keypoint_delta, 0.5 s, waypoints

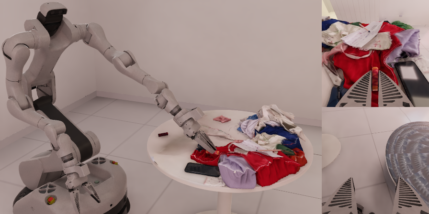R -340 1039 1468, 39 86 -31, -58 -3 -81, 119. L 245 786 1567, 68 66 -32, -43 0 -90, 16. Base. Camera 836, 0 34 94, 100 0 0

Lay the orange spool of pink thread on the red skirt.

R500500500497500496503500504 L500498499502499502499499494 B500500500
